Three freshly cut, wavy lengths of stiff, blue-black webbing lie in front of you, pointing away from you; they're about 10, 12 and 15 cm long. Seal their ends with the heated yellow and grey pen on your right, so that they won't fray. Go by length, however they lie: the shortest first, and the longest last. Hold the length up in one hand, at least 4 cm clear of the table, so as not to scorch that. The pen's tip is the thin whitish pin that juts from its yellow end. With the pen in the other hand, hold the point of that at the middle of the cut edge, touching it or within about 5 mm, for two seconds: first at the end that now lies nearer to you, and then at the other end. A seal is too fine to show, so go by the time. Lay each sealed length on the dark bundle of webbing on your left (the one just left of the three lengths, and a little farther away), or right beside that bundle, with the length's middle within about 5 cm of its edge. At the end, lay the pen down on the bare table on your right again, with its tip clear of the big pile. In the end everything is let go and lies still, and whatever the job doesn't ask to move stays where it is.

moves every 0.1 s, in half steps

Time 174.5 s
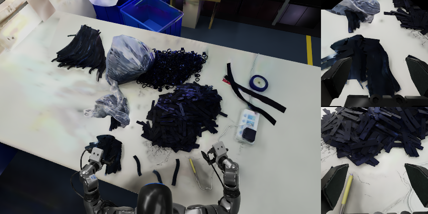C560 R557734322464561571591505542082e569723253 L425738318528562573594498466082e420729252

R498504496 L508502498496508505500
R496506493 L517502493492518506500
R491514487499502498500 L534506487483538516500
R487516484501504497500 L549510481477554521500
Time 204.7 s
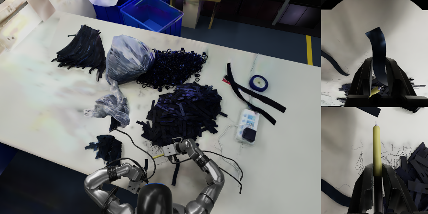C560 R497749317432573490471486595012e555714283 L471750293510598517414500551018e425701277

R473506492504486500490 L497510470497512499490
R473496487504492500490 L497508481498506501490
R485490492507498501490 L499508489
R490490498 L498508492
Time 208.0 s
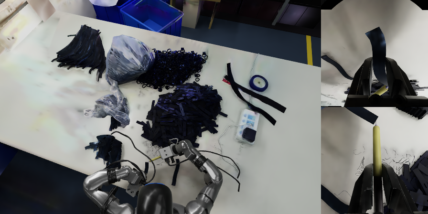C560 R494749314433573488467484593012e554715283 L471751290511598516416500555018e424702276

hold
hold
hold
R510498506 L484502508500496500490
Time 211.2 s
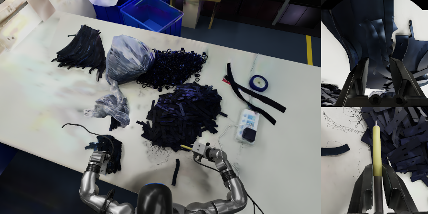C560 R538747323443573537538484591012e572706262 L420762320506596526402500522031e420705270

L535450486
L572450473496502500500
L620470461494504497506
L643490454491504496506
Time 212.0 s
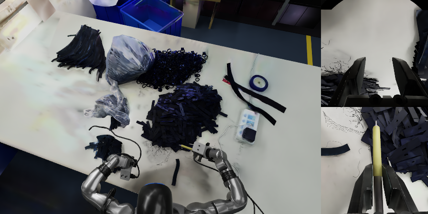C560 R538747323443573537538485591012e572706262 L457756309504597522403499524041e424705274

L646510443490500498506
L643508445491498500500
L637508447491496500506
L636508448491496500500
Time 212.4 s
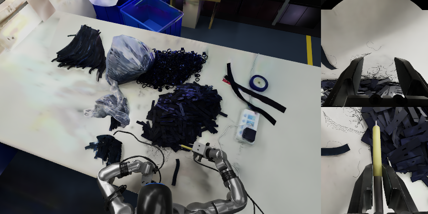C560 R538747323443573537538485591012e572706262 L483757301505598518403500526048e437711286

L629508452492496502505
L626508456493496504500e629496538
L607506466495496503500e617480524
L590510468493494504500
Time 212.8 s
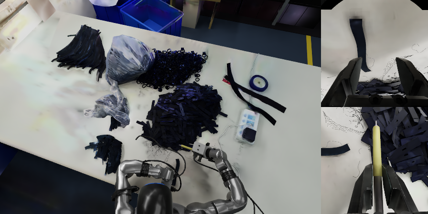C560 R538748323443573537538485591012e572706262 L505758294504599517403500526051e458711292

L561512474492494502500
L545506483494496501500
L520502491e527480499
L511500494e514480501
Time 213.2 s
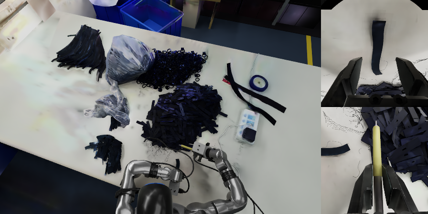C560 R538747323443573537538485591012e572706262 L513759292503599515403500524051e467711292

L502502492
L503504489
L504502491
L504500491
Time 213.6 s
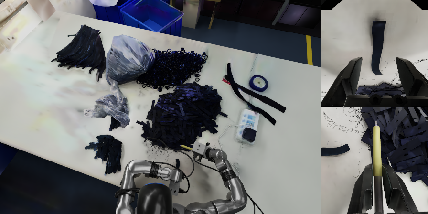C560 R538747323443573537538485591012e572706262 L513759292503599514403500524051e467709292

L503500494
L502500495
hold
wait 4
L500514500
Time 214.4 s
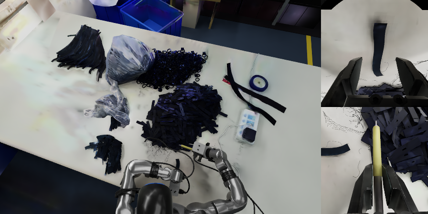C560 R538747323443573537538485591012e572706262 L513759291503599513403500524051e467710292

L500528500
L496550502503500501490
L496562505504500503490e507516496
L495556507504500503490e507510496
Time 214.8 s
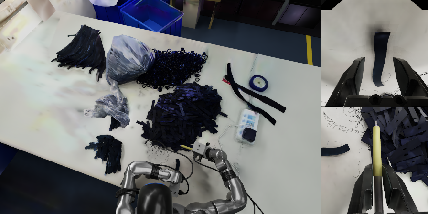C560 R538747323443573537538485591012e572706262 L513766290504599512403501524043e467713292

L496542509504498503495
L498522508504500500460
L497510506503500501461
L495508503503500501475
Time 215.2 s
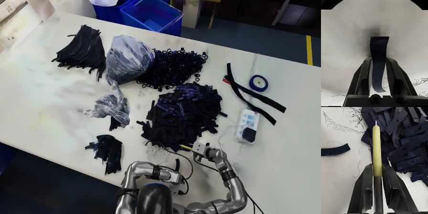C560 R538748323443573537538485591012e572706262 L513770290504599513403500524020e468713291

L495504503501500502481
L495504503501500502481
L495504503501500502481
L496502505
L495498503
L495498503
L495498503
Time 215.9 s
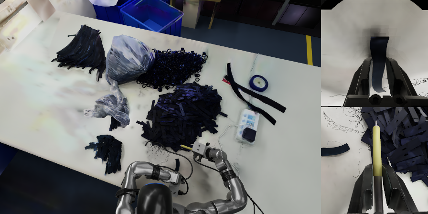C560 R538748323443573537538485591012e572706262 L513770290504599513403500524020e468713291

L497498504
L498498505
L498498505
hold
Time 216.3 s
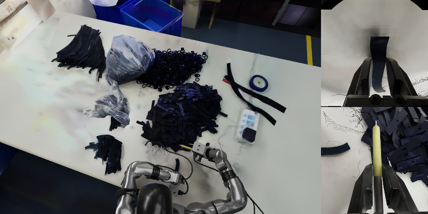C560 R538748323443573537538485591012e572706262 L513770290503599514403500524020e468713292

hold
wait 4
L500480500
L500460500
L473432514499490498490
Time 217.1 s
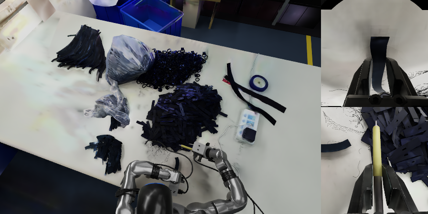C560 R538748323443573537538485591012e572706262 L512767291502599515403499524020e468711292

L446416526499482498490
R484500488 L410432548499468498490
R470500477500496500490 L393458554496464497490e396452492
R434500449500492500490 L380476564496460497490e393460478
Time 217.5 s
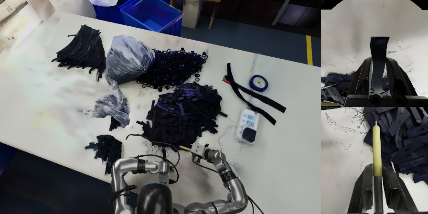C560 R535748321443574537538484591012e572705261 L494755302499599516400499501020e451703292

R408498433500488500490 L377482563497462499490
R386498413498484501490 L395488554497466499490
R379498408498484501490 L411490550497472499490
R381502404497486499490 L437494536497480499490
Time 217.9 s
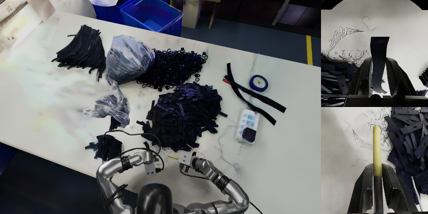C560 R519747310440573533532484593012e573704260 L477752311497599515401499483020e438698287

R381504404497484499490 L455498526497484499490
R397514426495488498490 L479502511499492498490
R416520447495490496490 L489502506
R445524477494496494490
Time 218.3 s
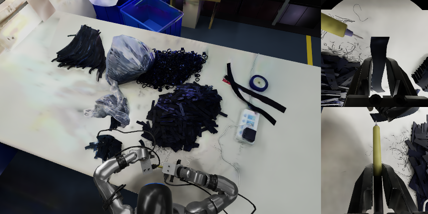C560 R499746299436571530525483595012e567713270 L472751314496599514403500476020e435698286

R467524493494498494490
R489520501494502494490
R497514499
R502508495
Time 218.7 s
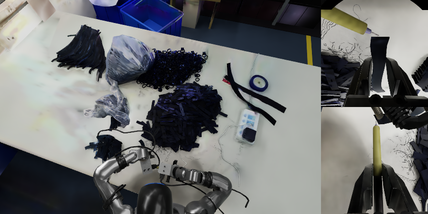C560 R495748299438573528525484596012e562716275 L472751314497599514403500476020e435698286

R500504496
R498504496
R498504496
R498504496
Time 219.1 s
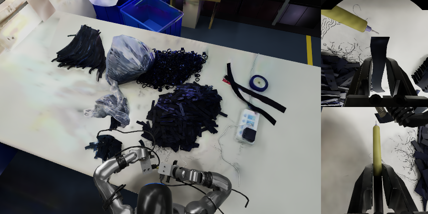C560 R495749298438574527525485596012e562716275 L472752314497599514403500476020e435698286

hold
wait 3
R497496504
R497492506
R498494505
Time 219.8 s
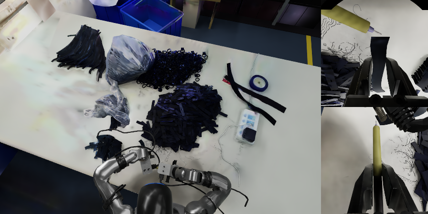C560 R494748299438574527524485596012e562716275 L472752314497599514403500476020e435698286

R502496504
hold
hold
hold
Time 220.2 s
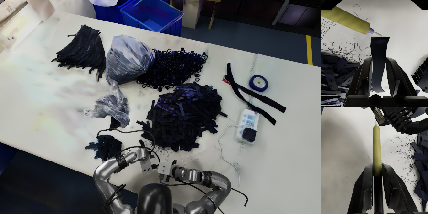C560 R494748299438574527524485596012e562716275 L472752314497599514403500476020e435698286

hold
hold
hold
hold
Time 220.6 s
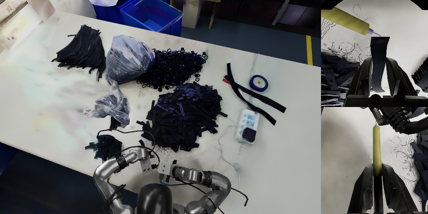C560 R494748299438574527524485596012e562716275 L472752314497599514403500476020e435698286

hold
hold
hold
hold
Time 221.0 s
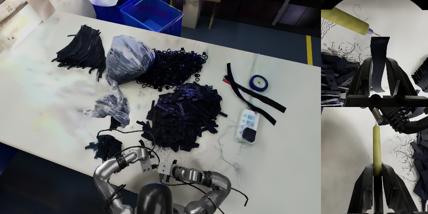C560 R494748299438574527524485596012e562716275 L472752314497599514403500476020e435698286

hold
hold
hold
hold
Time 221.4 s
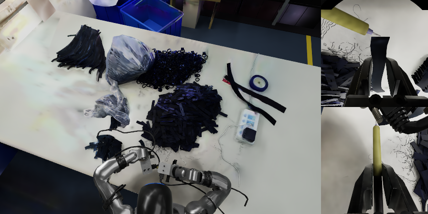C560 R494748299438574527524485596012e562716275 L472752314497599514403500476020e435698286

hold
hold
hold
hold
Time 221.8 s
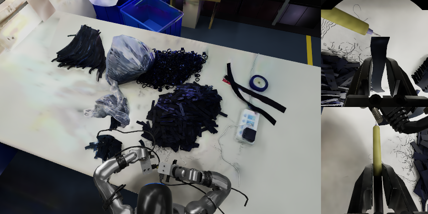C560 R494748299438574527524485596012e562716275 L472752314497599514403500476020e435698286

hold
hold
hold
hold
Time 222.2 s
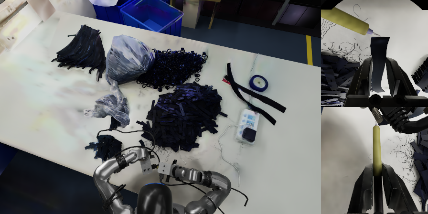C560 R494748299438574527524485596012e562716275 L472752314497599514403500476020e435698285

hold
R513494491500494500490 L498500488500508500490
R526488481500486500490 L494500476500516500490
R531496495501476502490 L490500460503528501490
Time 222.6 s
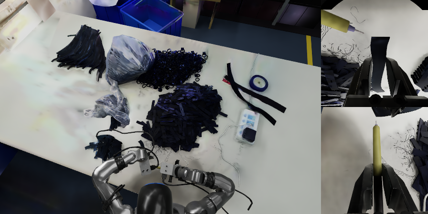C560 R498747298438575524521485597012e565713273 L470751312497599514402500480020e433698284

R523504513502470504490 L491500448503536501490
R511504537504468503490 L490502442503540501490
R504500546503468501490 L490502439501542502490
R490496550500468500490 L490502438501542502490
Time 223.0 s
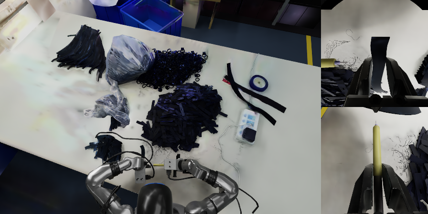C560 R500747304433573513503485599012e566710272 L468751303501599516400500501020e428697279

R483498550500468500490 L488502439500542500490
R486502550499468498490 L488504439502542499490
R493504551499470498490 L490504438502542499490
R502504551499470498490 L490504438503542501490
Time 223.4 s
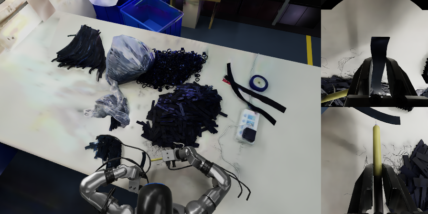C560 R497746312432573500484485598012e560711279 L466751294505598518403501524020e423696273

R508502550499470498490 L490504438501542502490
R501506531502472499490 L489504440501538502490
R491510514502474499490 L489504445498536501490
R483510489502482499490 L494504463498522501490
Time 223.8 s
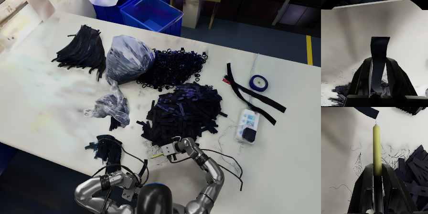C560 R496747317433573490469485594012e555712284 L464750286509598519410500543020e420695268

R477508478500490500490 L498506479496512502490
R485502481 L501506488
R491502487 L500506491
R496500493 L498506492
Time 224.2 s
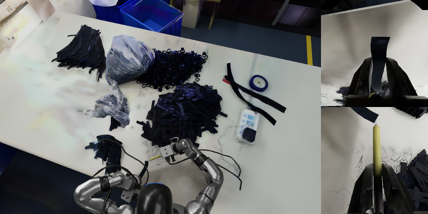C560 R494748316433574489467484593012e554712284 L464750285509598518411500546020e419695267

R496500493 L498506492
R497500495 L499504494
R497500495 L499502494
R497500495
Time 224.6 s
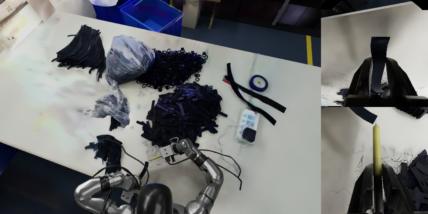C560 R494748315433574489467484593012e554713284 L464751284509598517412500547020e419695267

R496500497
R496500497
R499500498
hold
hold
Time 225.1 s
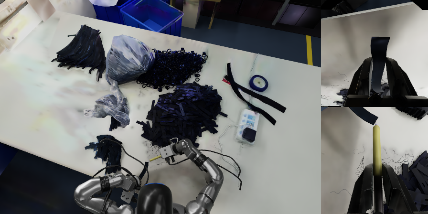C560 R494748315433573488466485593012e554713284 L464751284509598517411500547020e419695267

hold
hold
hold
hold
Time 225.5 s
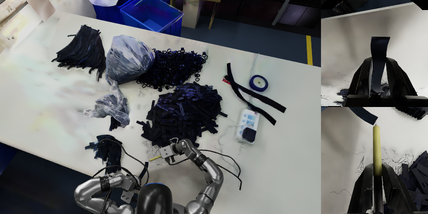C560 R494748315433573488466485593012e554713284 L464751284509598517411500546020e419695267

hold
hold
hold
hold
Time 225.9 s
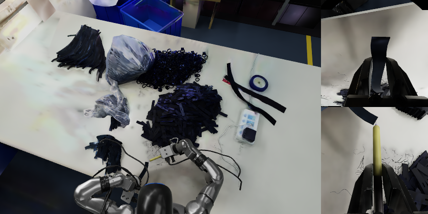C560 R494748315433573488466485593012e554713284 L464751284509598517411500546020e419695267

hold
hold
hold
hold
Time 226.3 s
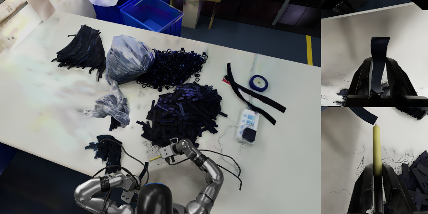C560 R494748315433573488466485593012e554713284 L464751284509598517411500546020e419695267

hold
hold
hold
hold
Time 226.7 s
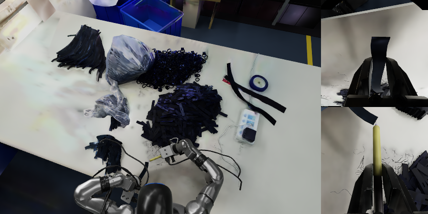C560 R494748315433573488466485593012e554713284 L464751284509598517411500546020e419695267

hold
hold
R516498509500502500490 L490500507502498499490
R535496520500504500490 L482502514502496499490
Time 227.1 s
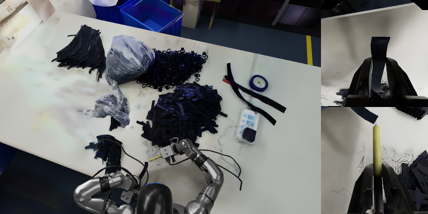C560 R495748315433573488466484593012e555712283 L463751284509598516411501546020e419695266

R550500517500530500490 L461504530504492498490
R554504508500556500490 L447504542504488500490
R545504492500572500490 L425504555504484500490
R530500484501574502490 L417504562506482499490
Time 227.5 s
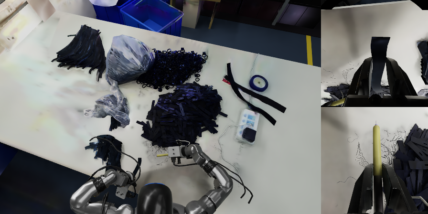C560 R505749317433574511499485599012e563711276 L454752290509598518407502538020e417694260

R527502483500576500490 L407504568507480501490
R531504481500576500490 L405504568508480502490
R537504480500576500490 L405504568508478502490
R545506478501578502490e512540450 L402502568508478502490
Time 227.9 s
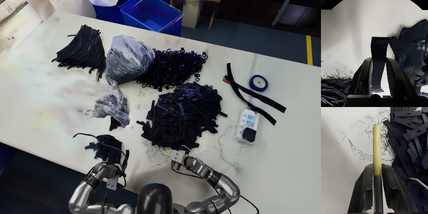C560 R511751313445574539544486589012e569713266 L439753301508597522403502526020e416694259

R554506474502578504490e511548440 L402502568507478501490
R561508470503578505490 L402504568507478501490
R581508461506574511490 L411518559506480503490
R594514450505572518490 L422528550506484503490
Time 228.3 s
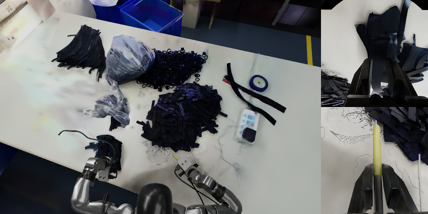C560 R524756305465574558581492558012e570719250 L425756310506597525401502515020e417696262

R608518447512568523490 L446538535506492503490
R612516454520562525490 L461540525505496504490
R583536474520540517490 L476530515
R554556494517520507490 L486520512
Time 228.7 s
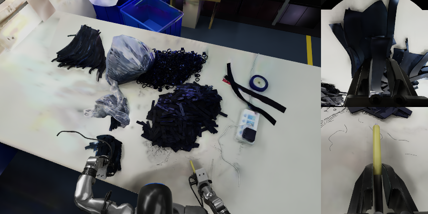C560 R542762296479566572597502526012e568718224 L419763313504597526401501512020e418699265

R519562501509504500490 L490508507
R503562489 L495502507
R496538488497498499522 L495496507503500501514
R495522487496498500522 L494496506503500501512
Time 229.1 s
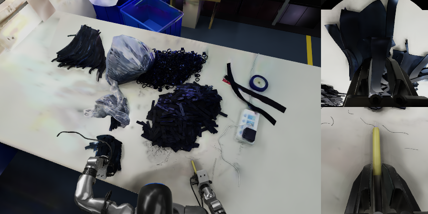C560 R544769297480564575597501524023e565722223 L419764314504596526401501512025e418700266

R495512487496498500517 L494496506503500501510
R495510487 L496496505
R496510488 L496496505
R496510488 L497496504
